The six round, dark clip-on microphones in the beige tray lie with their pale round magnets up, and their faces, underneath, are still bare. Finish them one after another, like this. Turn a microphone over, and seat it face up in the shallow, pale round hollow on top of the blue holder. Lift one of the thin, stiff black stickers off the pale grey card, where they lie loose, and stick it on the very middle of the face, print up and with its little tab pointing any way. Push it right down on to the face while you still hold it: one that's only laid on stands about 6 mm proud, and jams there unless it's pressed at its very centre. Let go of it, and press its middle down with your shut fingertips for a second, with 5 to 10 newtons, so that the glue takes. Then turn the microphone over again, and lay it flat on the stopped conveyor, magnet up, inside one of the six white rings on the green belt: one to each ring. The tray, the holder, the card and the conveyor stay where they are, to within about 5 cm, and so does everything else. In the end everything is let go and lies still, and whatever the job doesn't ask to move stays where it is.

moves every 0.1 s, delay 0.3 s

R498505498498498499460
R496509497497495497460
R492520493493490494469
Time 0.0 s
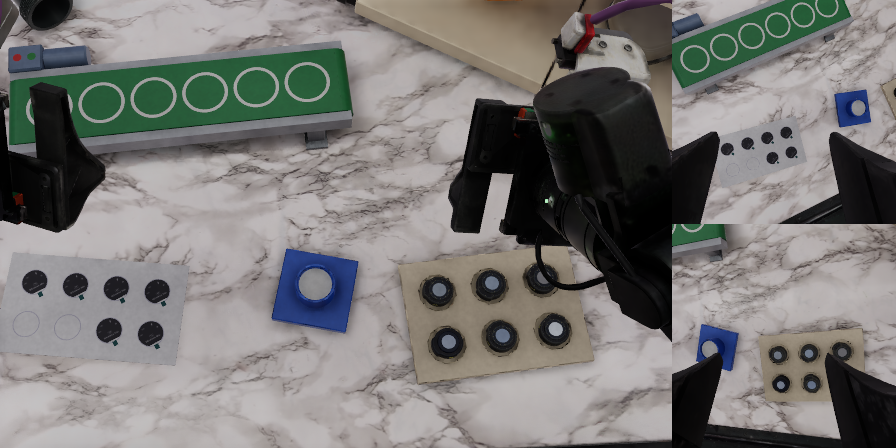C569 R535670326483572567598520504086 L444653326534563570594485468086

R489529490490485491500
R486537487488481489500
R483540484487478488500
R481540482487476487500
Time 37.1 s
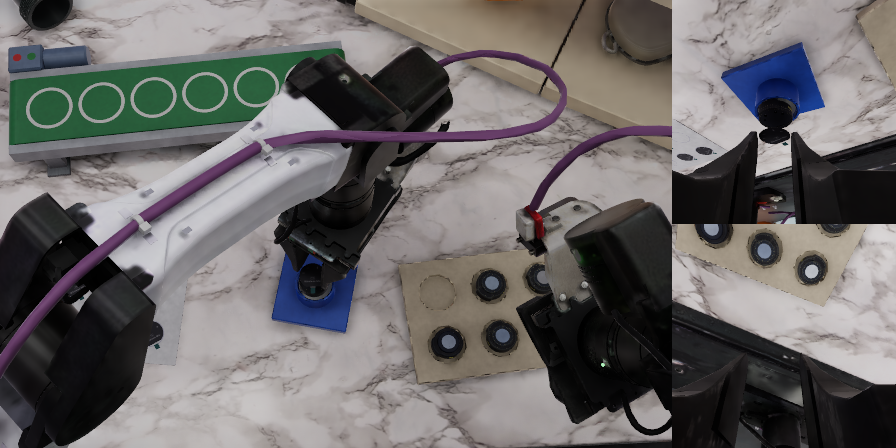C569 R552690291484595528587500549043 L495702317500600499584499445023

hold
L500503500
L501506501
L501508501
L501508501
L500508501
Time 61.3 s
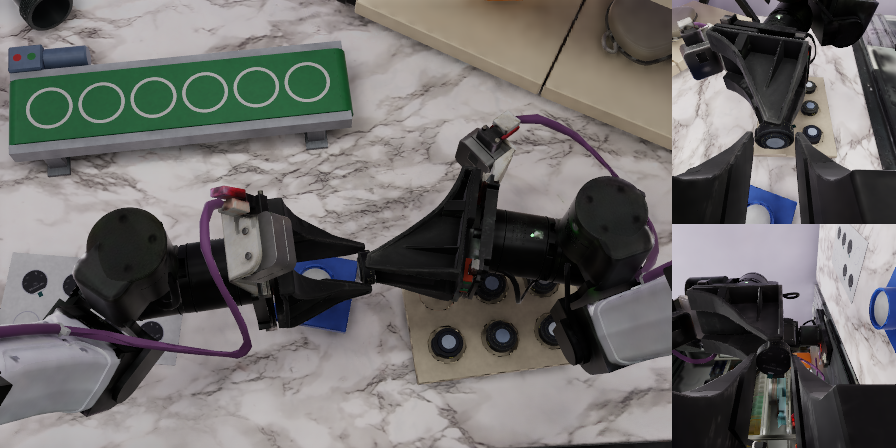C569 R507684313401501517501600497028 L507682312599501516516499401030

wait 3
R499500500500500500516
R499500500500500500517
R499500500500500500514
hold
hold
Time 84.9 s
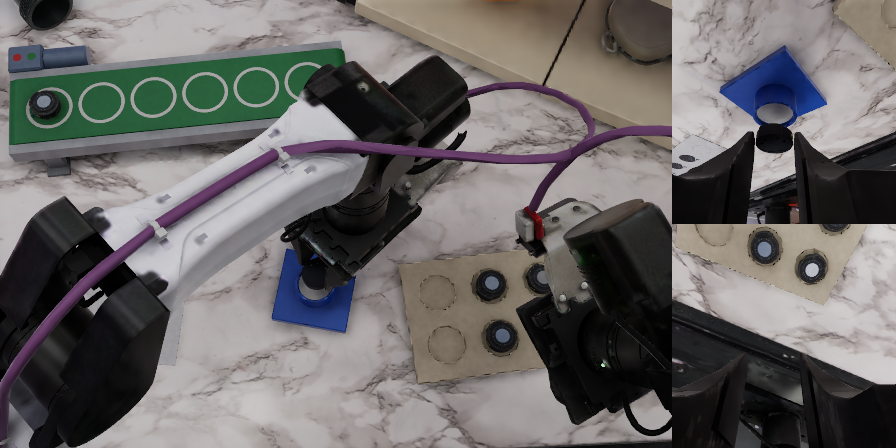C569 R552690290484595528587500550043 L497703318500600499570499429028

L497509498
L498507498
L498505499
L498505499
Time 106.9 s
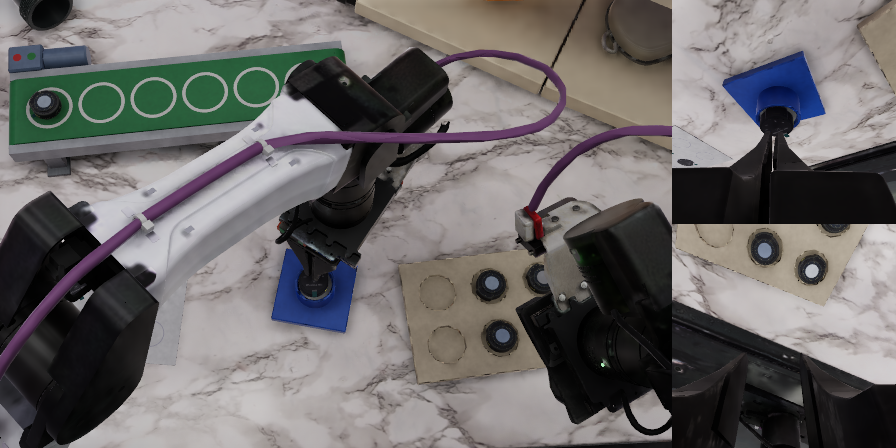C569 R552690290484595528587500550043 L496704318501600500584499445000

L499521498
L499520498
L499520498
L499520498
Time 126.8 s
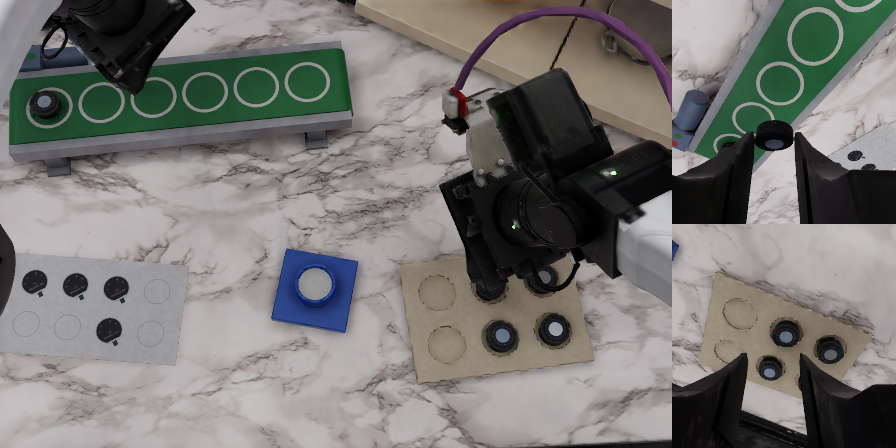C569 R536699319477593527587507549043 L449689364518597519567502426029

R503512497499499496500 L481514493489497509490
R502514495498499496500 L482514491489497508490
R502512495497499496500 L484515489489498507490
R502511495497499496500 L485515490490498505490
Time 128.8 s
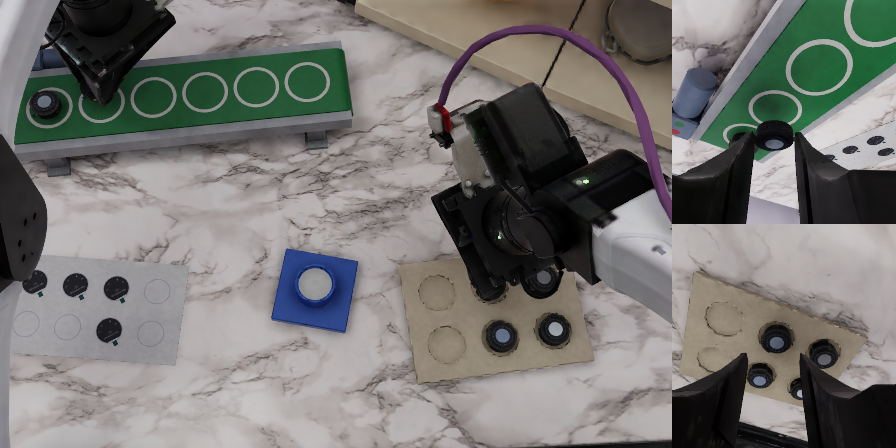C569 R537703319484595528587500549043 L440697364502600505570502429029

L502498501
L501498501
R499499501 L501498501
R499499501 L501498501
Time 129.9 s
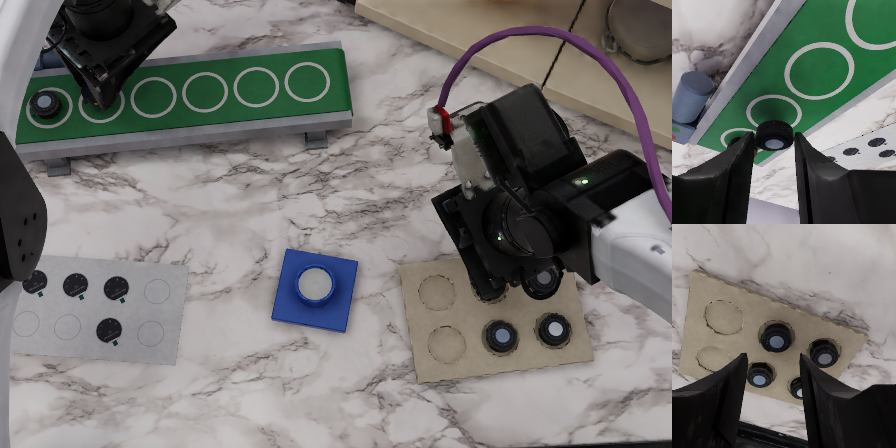C569 R538704319484595527587500549043 L440699364502600503570501429029

R499513504 L496497500
R499514503 L496497499
R500515502 L496495499
R500514502 L496493501503500499490
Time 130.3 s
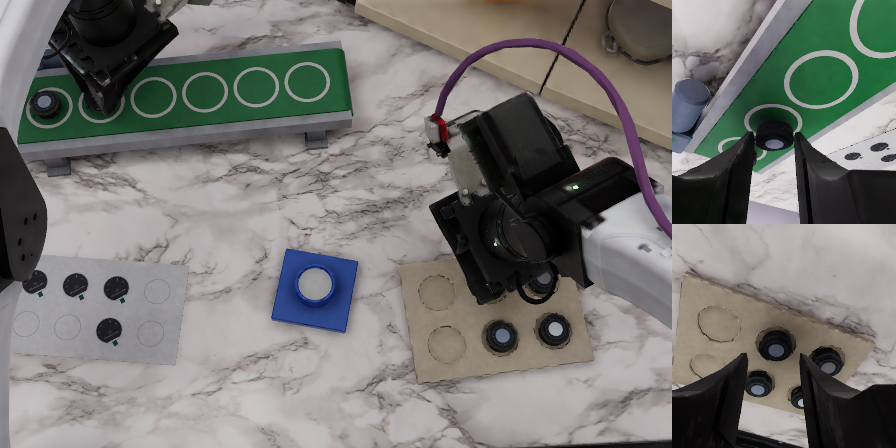C569 R538707319484595527587500550043 L440701364502600503570501428029

R499511503 L496492500503500499490
R499508503 L496492500
R500506503 L496493500
R500506502 L496494501
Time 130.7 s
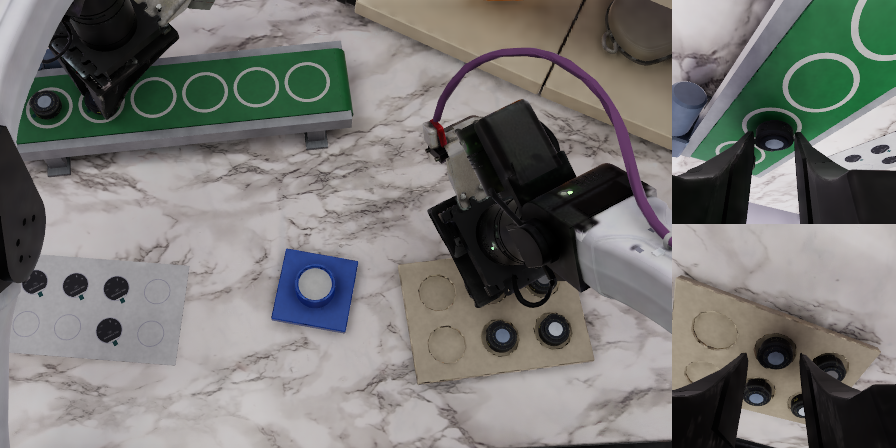C569 R538710319484595527587500550043 L440702363502600503570501428029

R500506501 L497496501
R500506501
R500505501 L501502499
R500503501 L502503499
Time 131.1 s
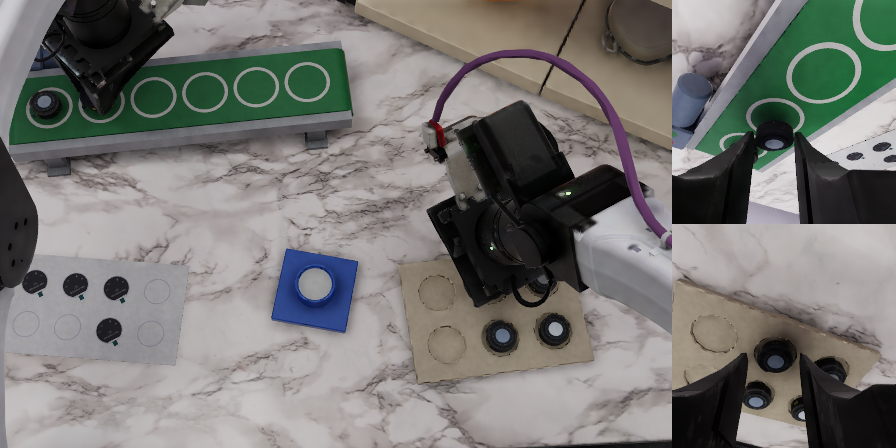C569 R537710319484595527587500550043 L439700363502600505570502428029

L502502499
L502502499
L501502499
L501502499
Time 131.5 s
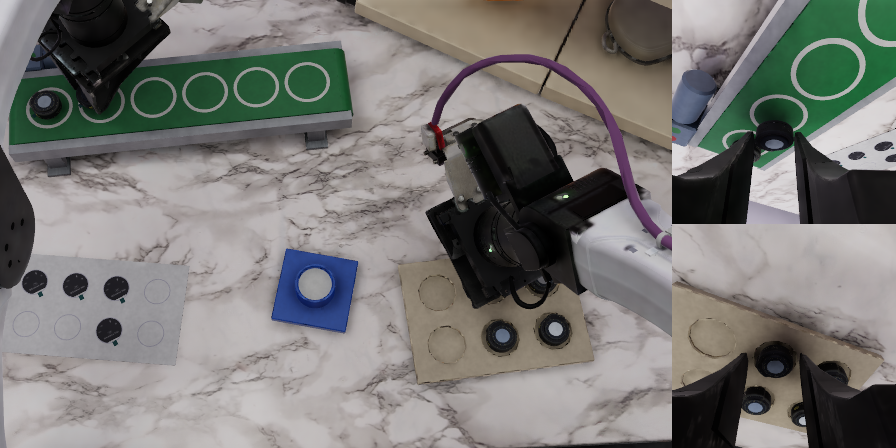C569 R537712319484595528587500550043 L438700364503600506570502428029

L501501500
L502501500
hold
R501500499500500500474 L503505501500500500528
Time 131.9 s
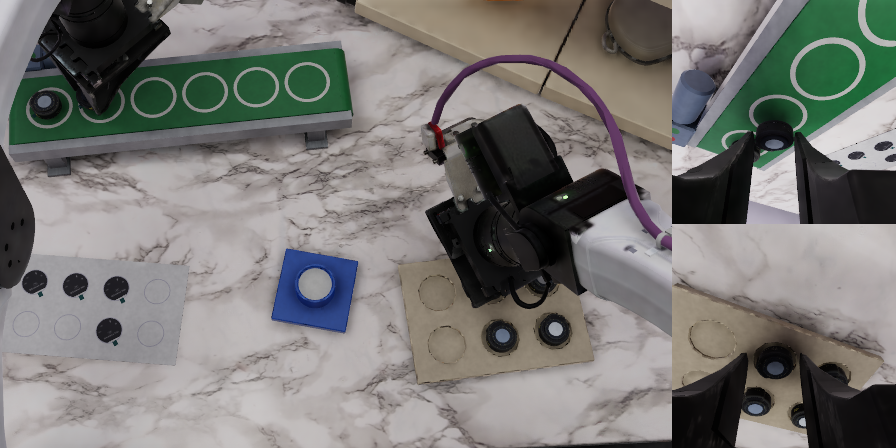C569 R537712319484595528587500550043 L438700363502600505570502428029

R501500500500500500474 L504510502499500500528
R500500500500500500481 L503510502499500500526
R500499500500500500489 L502509502
R499494501500500500489 L502502500499500499500
R499489502500500500489 L503496499
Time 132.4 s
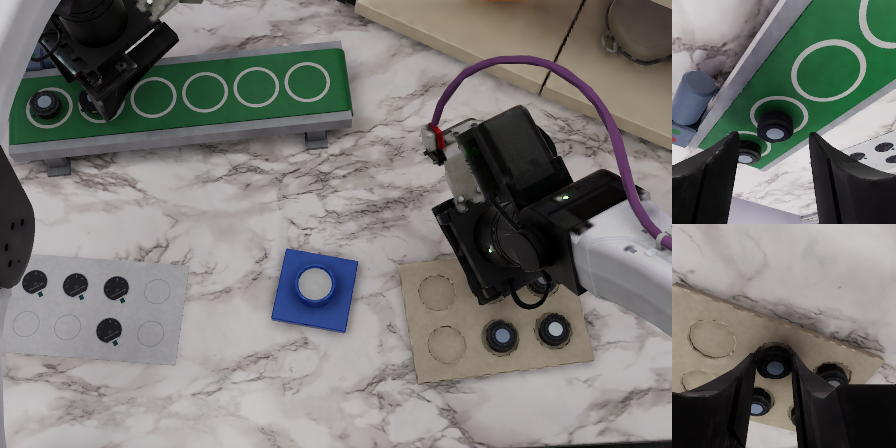C569 R537712319484595528587500550029 L438700364503600506570502428052

R498481502499501504490 L510484492502502492500
R497473502497502508490 L516472487506505485500
R494467503496503515490 L525466478509507479500
R492463504495504521490 L532459476513509476500
R491468503497503519490 L528468488513507480500
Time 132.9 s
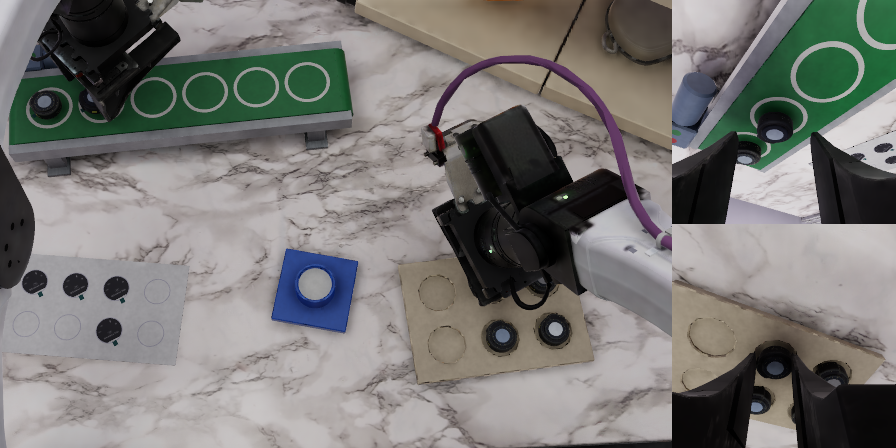C569 R538712319484595526587501550029 L439700363505600506570501428055

R487469500496503520490 L532478488512507479500
R483470499495503522490 L535489486511508478500
R484472500496502520490 L530498485507507482500
R483469502496504522490 L534491484509508480500
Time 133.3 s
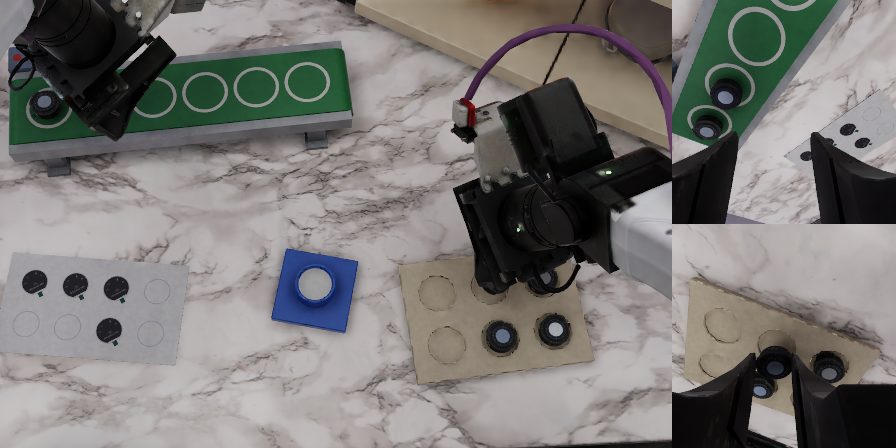C569 R538707320472593523588516545029 L445688354522596514565496424055

R481467502495505524490 L539485486513508478500
R482469502496504521490 L533490487511507481500
R481469502496504523490 L536488484511508479500
R479468502496504524490 L539487486512508477500
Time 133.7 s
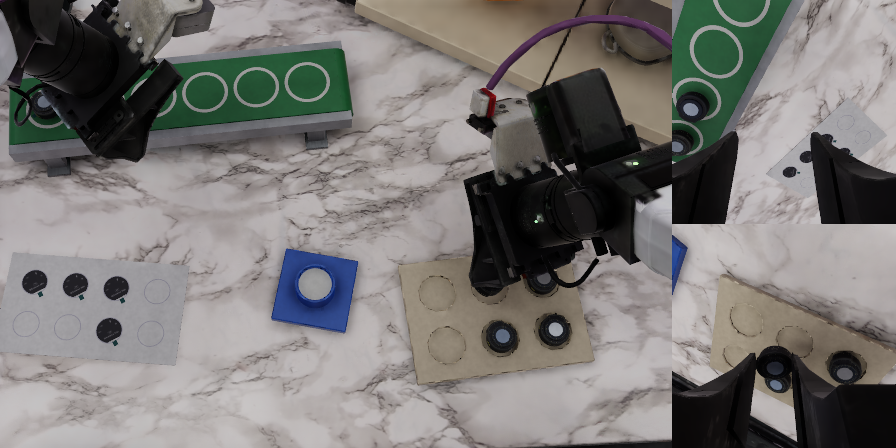C569 R536704318460590518586530542029 L450688348535592517561491421055

R481470503497504521490 L533493487509507480500
R480470503497504523490 L536491483509507479500
R478471501496504525490 L539488484511507476500
R481474501497504522490 L533492486508506480500
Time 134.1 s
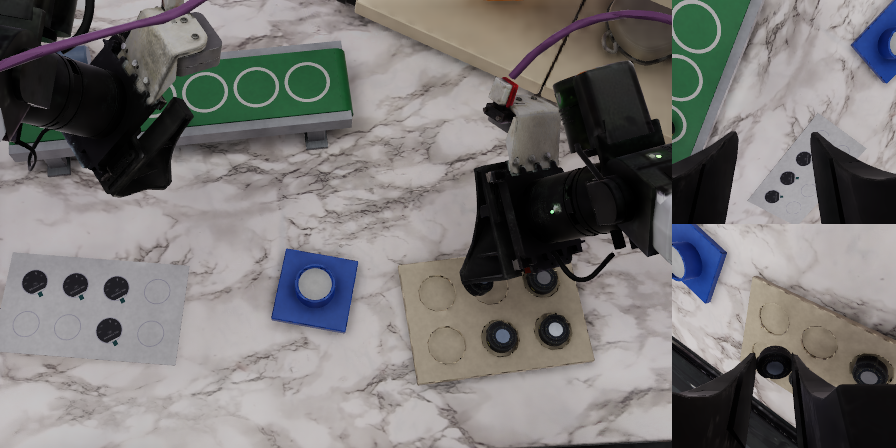C569 R533700318444582514580549535029 L459686339553582523553490416055

R481476499495504523490 L536489483509507478500
R479475499495504525490 L540486485511507476500
R482476500496503521490 L533491485508506479500
R481476499496504523490 L537488483509507478500
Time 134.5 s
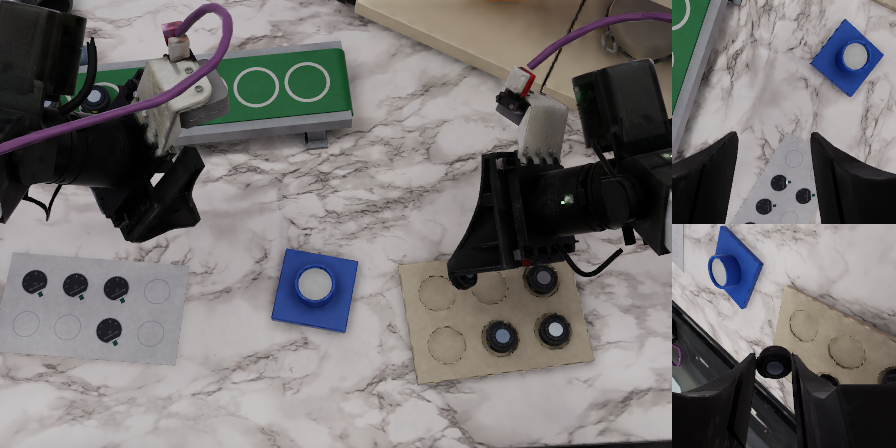C569 R529697318431572512572563529029 L467686331566571525546489412055

R480474500496504525490 L540484486511507476500
R483477499496503522490 L533488487508506480500
R482474501496503524490 L537486484509507478500
R480471503497503526490 L540482486511508476500
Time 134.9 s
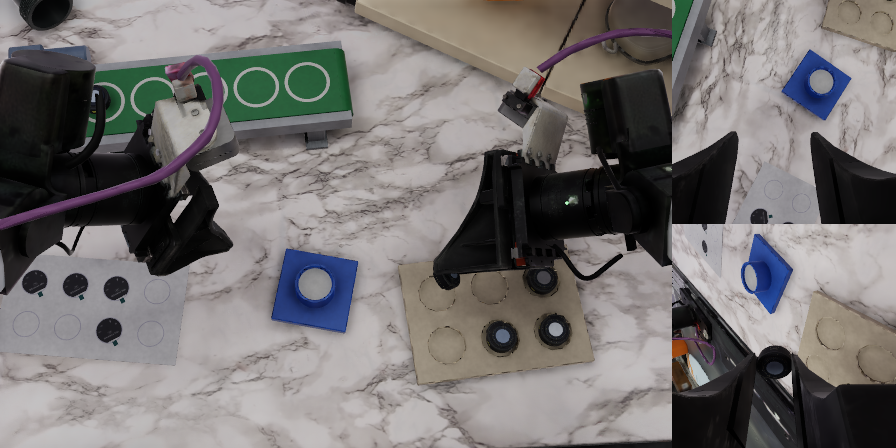C569 R525694317421560512561576522029 L475685325578557527539490408055

R483475502497502522490 L533486488509506479500
R483475501496502523490 L537484486509508478500
R481473503496503525490 L540479489511507476500
R484478501497502521490 L533482492510506479500
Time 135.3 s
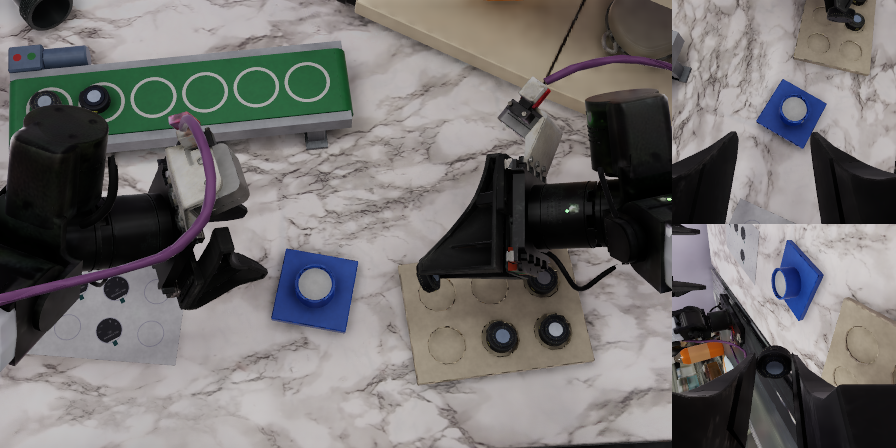C569 R521693316412546513547587514029 L484686318587542525532491406055

R484480501495502522490 L535486491508507480500
R482477502497500521490 L532485496508506481500
R481478500498500521490 L530486497508505482500
R480478497497500522490 L528489497507505484500
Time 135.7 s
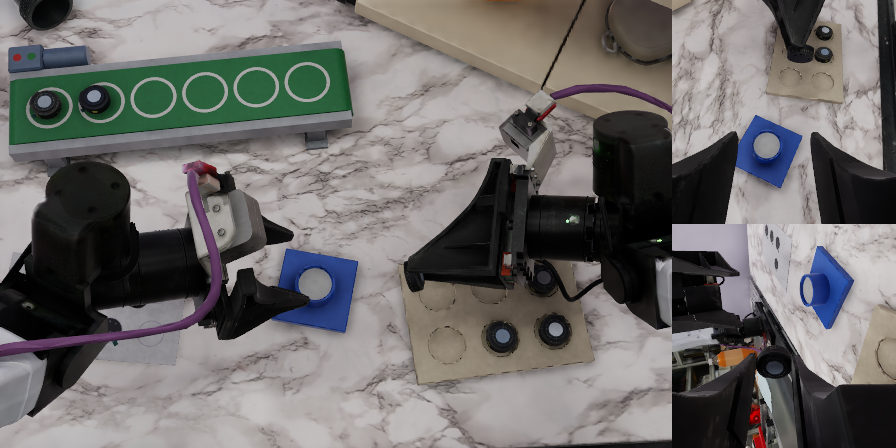C569 R518690316406531516532594506029 L493685312594525522524494403055

R480476497498500523490 L524487500507503485500
R483475498500500521490 L518488503506502487500
R488475499502500516490 L515490504504500490500
R493474500505500511490 L513491505503499493500
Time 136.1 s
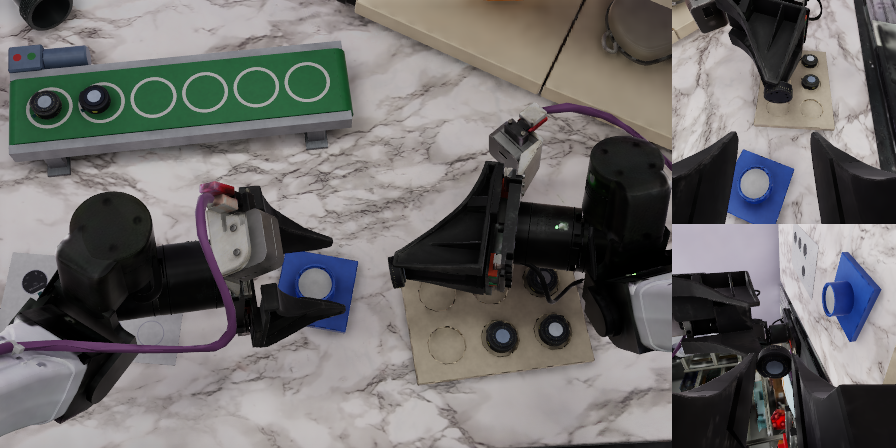C569 R514690316403517518516599498029 L501684311598511517518496402055

R495478501505500507490 L512493505502499496500
R496486500503500504490 L511496505501499497500
R496491499 L512497508500498498500
R496493499 L513497510500497498500
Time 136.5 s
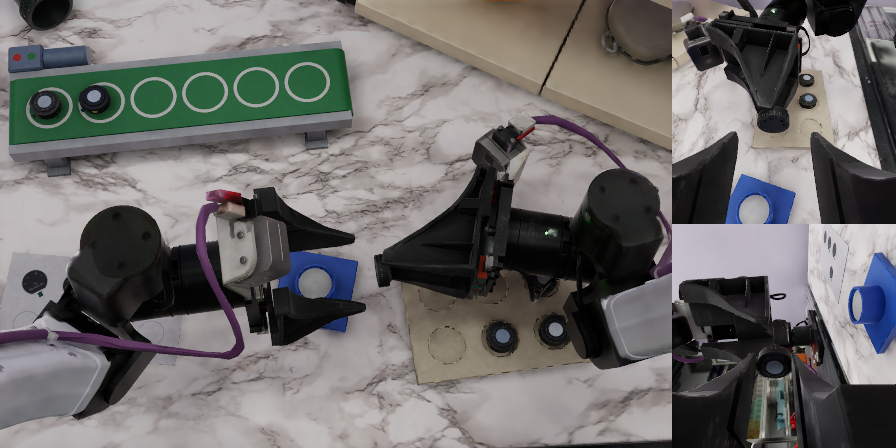C569 R511687315402505518504600495029 L505682311599503515515499401055

R496494500 L512496511500497498500
R498496501 L509497510500497498500
R499497502 L506498510499497498500
R500498502 L505499509499498498500
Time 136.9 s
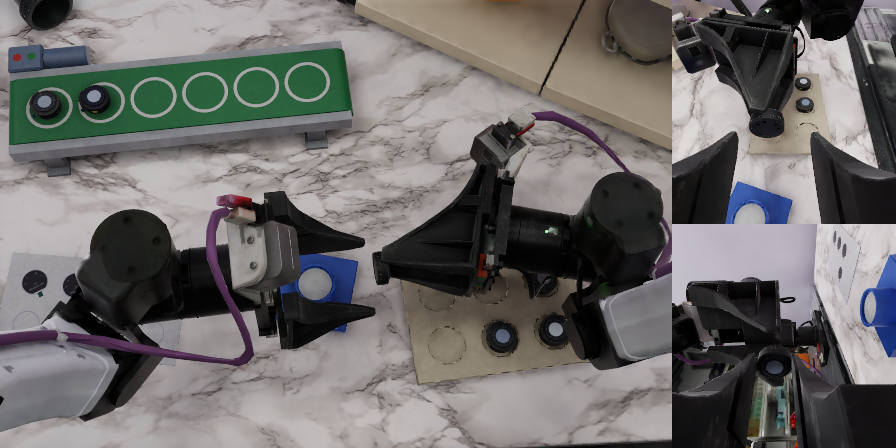C569 R510684315402502518501600497029 L507682310599503514514500401055

R500498502 L505499509
R500498501 L506498509
L505497508
L503495505
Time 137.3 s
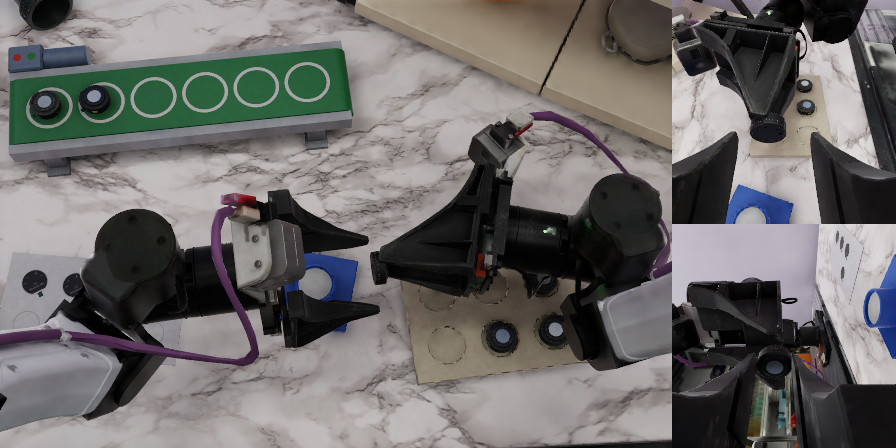C569 R510684315402501518501600497029 L508682310599503514514500401055

L501496502
hold
hold
hold
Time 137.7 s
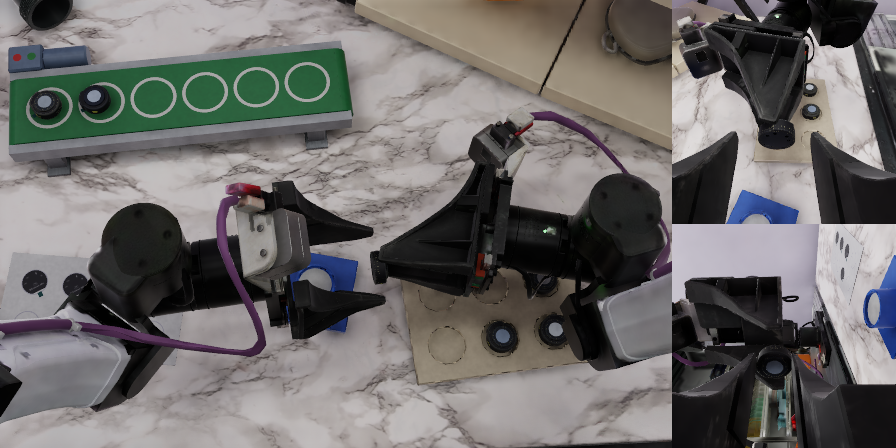C569 R510684315402501518501600497029 L509681312599501516516499401055

hold
hold
hold
hold
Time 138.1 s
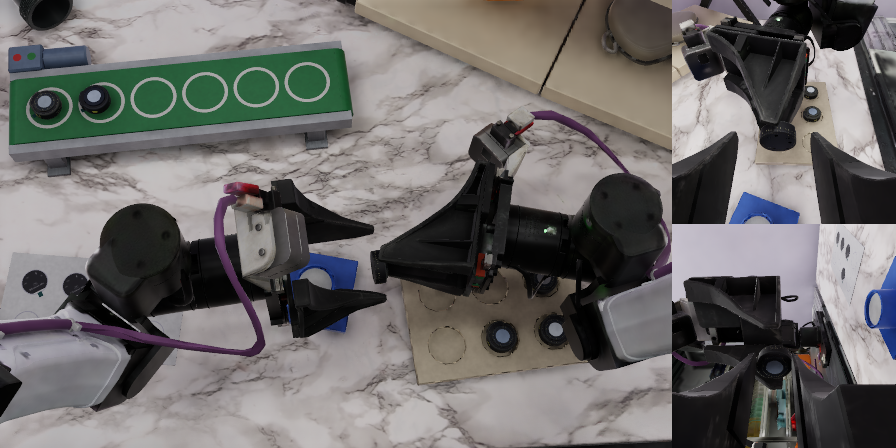C569 R510683315402501518501600497029 L509681312599500516516500401055

hold
L500501500500500501460
L500501500500500501460
L500501500500500501460
L500501501500499501472
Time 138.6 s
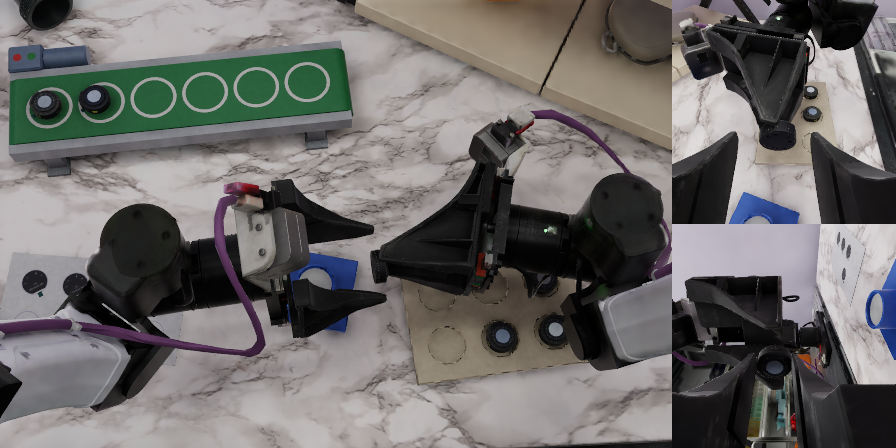C569 R510683315402501518500600498029 L509681312599500516516500401050

L500501501500499501472
L500501501500499501472
hold
hold
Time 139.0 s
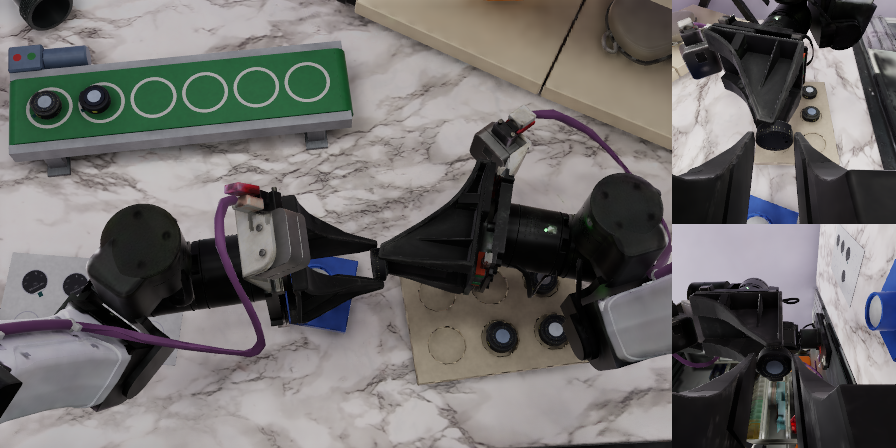C569 R510683315402501519501600498029 L509681312599500516516499401028

hold
hold
hold
hold
hold
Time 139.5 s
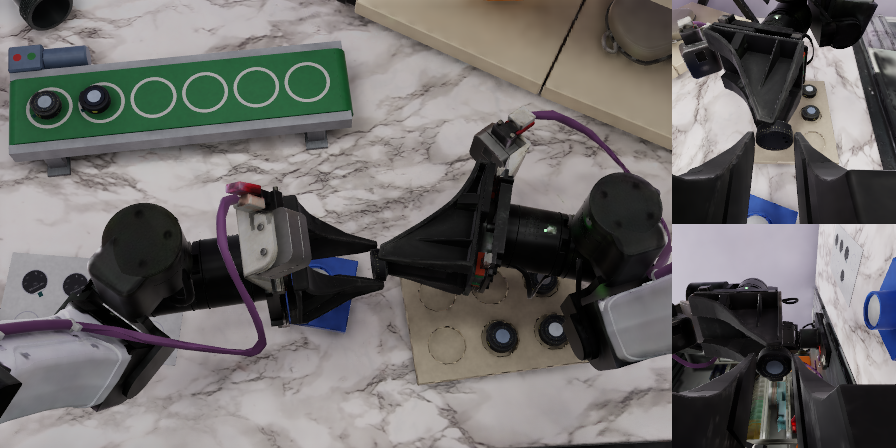C569 R510684315402501519501600497029 L509681312599501516516499401028

hold
R500500500501499500515
R500500500500499500515
R500500500500499500513
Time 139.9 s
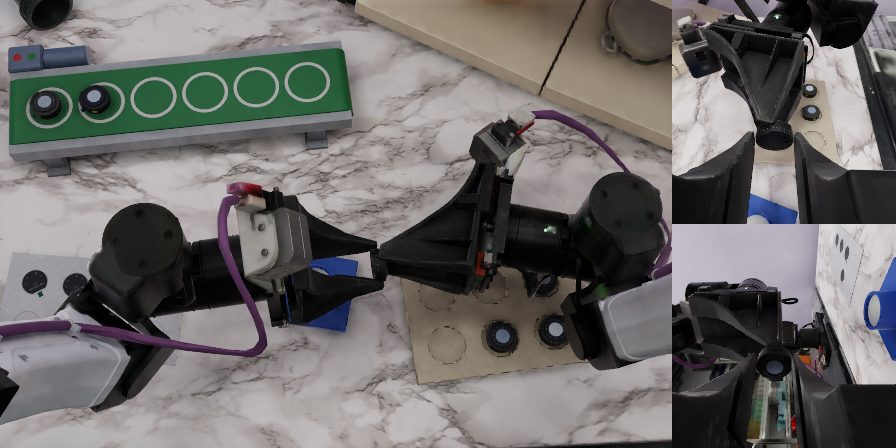C569 R510684315402501519501600497029 L509681312599501516516499401028

L500498498
L500497497500502498490
L500497497500503498490
L500497497500502498490
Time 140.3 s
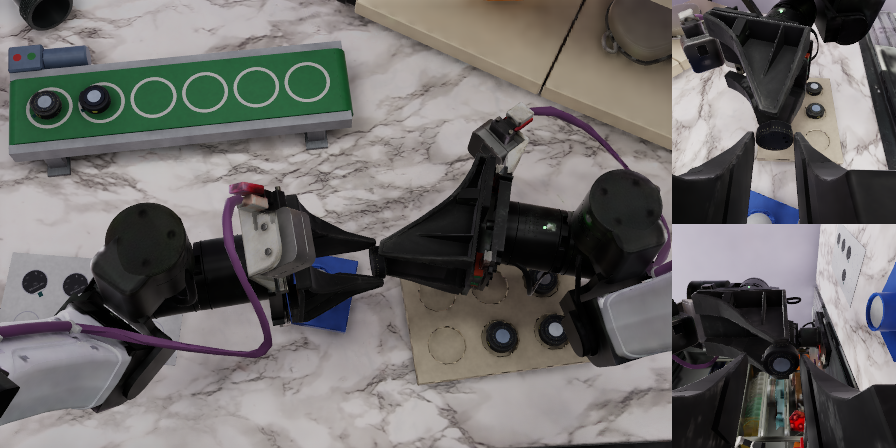C569 R510683316402501518501600498043 L509682313598503518518499402028

R506502501 L500497497
R511502501 L501499496
R523503499501500497500 L495502497498502501490
R534503497502500493500 L490506497497501503490
R542504491504498486500 L488509498494498510490
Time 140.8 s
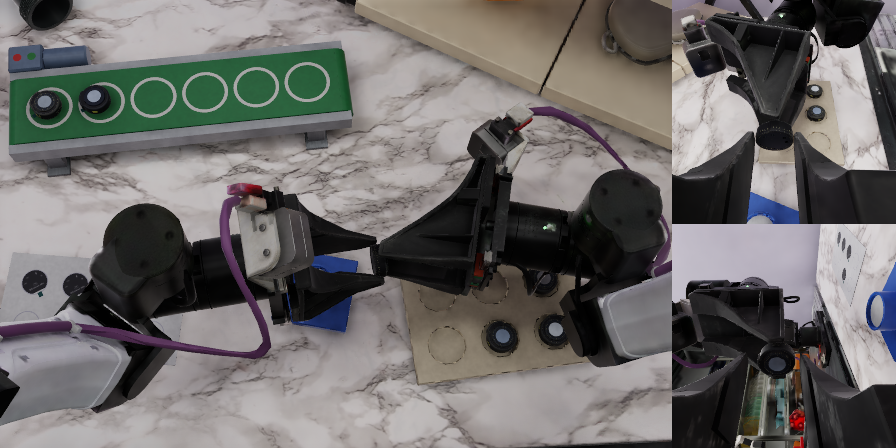C569 R510683315402501517501600498043 L509681313598501518518501402028

R544506483506496479500 L486510500491494517490
R540513475505493475500 L486511500489492523490
R537520473503492471500 L487513504488491526490
R536525469501492468500 L487523506485489530490
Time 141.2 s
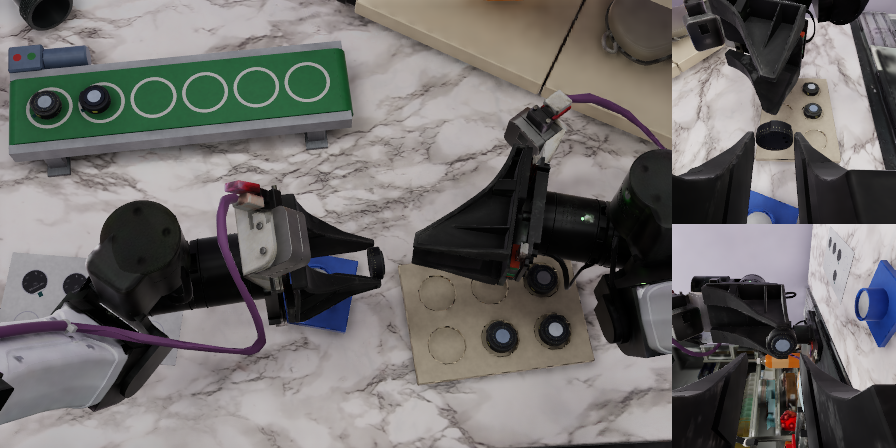C569 R519681317402506519507600504043 L508681312599504517517498401028

R538522463502492465500 L485534502483489533490
R540518460505492463500 L483537500482489534490
R539515458507491461500 L481533499484489534490
R537515456506491460500 L480528499485489533490
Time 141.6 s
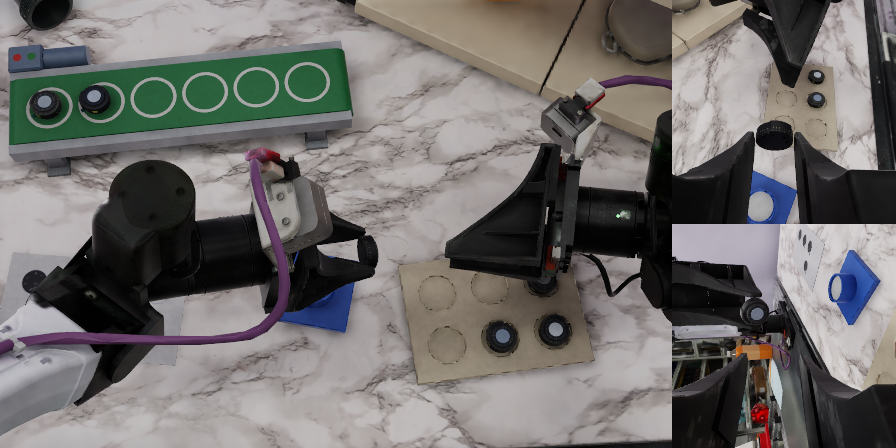C569 R526682316404521517523597511043 L507678314595522522524494403028

R533517457504491461500 L479527499485490533490
R529520461502492464500 L478531498484490534490
R527520467501493467500 L477534498484490535490
R523517472502493468500 L476533496484490534490
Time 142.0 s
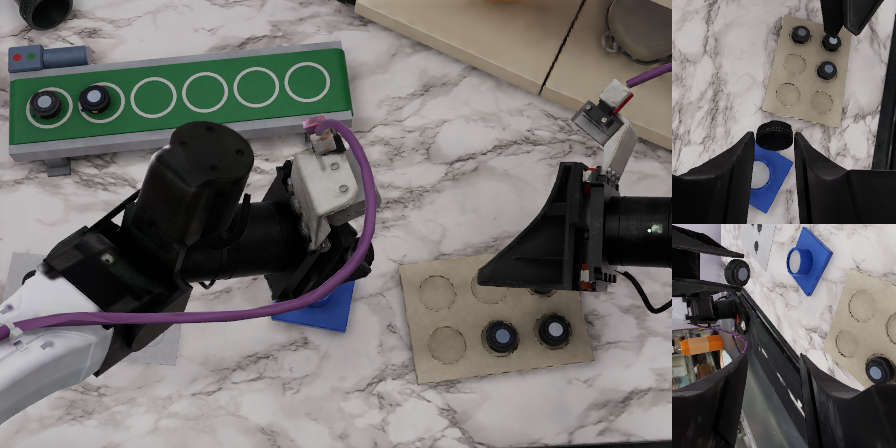C569 R534682310414547518550583524043 L506682316584547525535488407028

R522513476504494469500 L476530495485490534490
R521510479506494469500 L475527495485490533490
R522509480506495469500 L475525494484490533490
R522509482506496469500 L474524493484489533490
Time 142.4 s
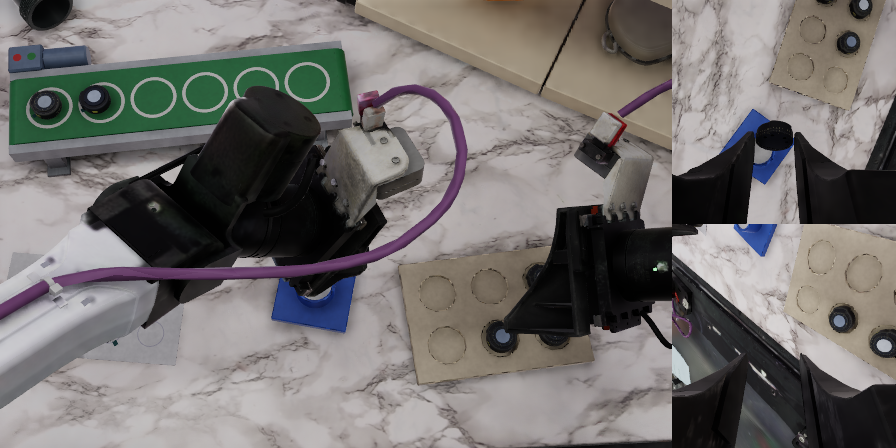C569 R541686301430570517571563532043 L505687318567570524545486412028

R523509483506497469500 L473523492484489533490
R523509485506497469500 L473523490484489534490
R523509486506499470500 L473521489485490532490
R520509489503501476500 L474516488487492527490
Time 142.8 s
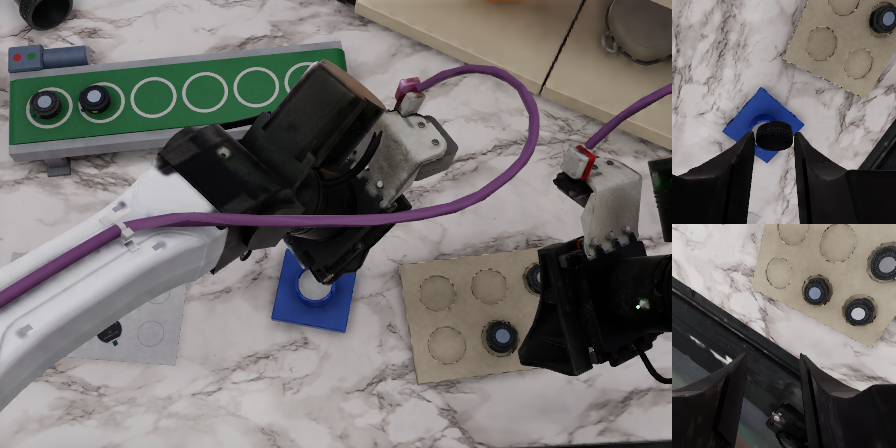C569 R544687296450584520582539543043 L504692319546587519555488417028

R519508491502502480500 L473513487488493526490
R518509492501503482500 L475510488488493525490
R516508492501503484500 L478509490489493523490
R513507492500503488500 L478511489490495521490
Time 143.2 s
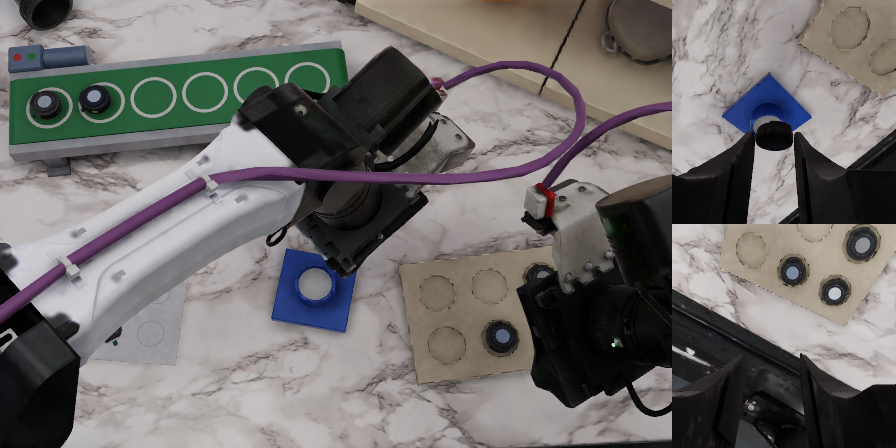C569 R547687293468591526585515551043 L502697320525596511563492423028

R512506494499504492500 L476512487491496518490
R511507494498504494500 L478508488493497516490
R509508494497503495500 L481504489495498512490
R508508494497503495500 L484502491496499510490
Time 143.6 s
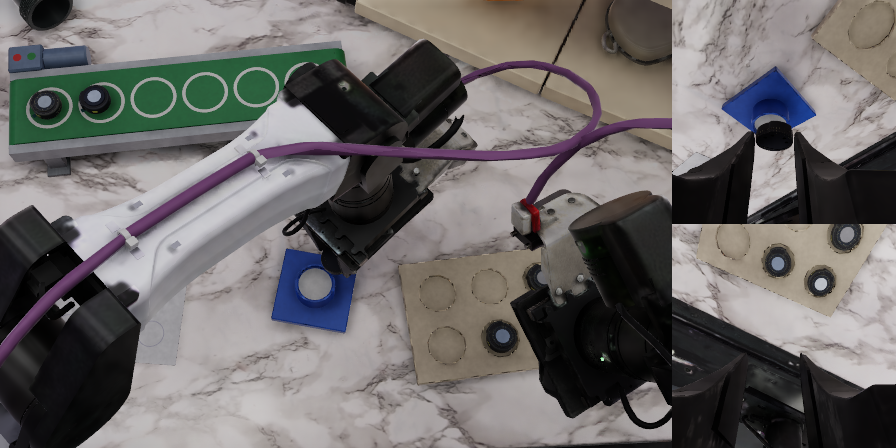C569 R549688292478593529585504552043 L501700320512599504568495427028

R507508494497503496500 L484501491497499509490
R506508494497502496500 L485500491497500508490
R505507494497501497500 L486500492497500508490
R503505496498500498500 L486500492497500508490
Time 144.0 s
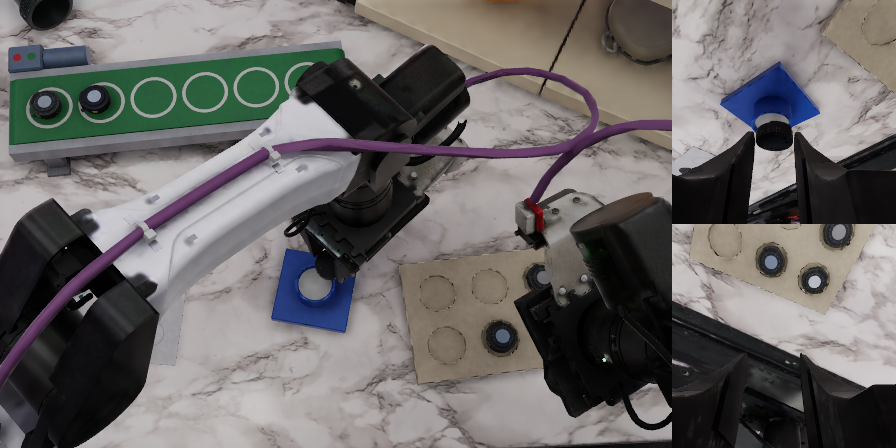C569 R550688292480593530586502551043 L500702320507600502570496429028

R501502498 L487500492497500507490
L490501494498500506490
L493501496498500504490
L497501498
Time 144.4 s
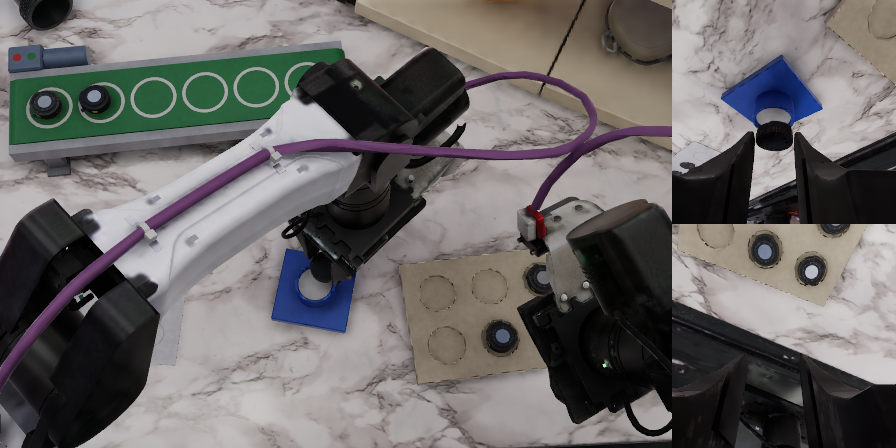C569 R552689291483594529587500549043 L499702319505600501570497429028

hold
hold
hold
hold
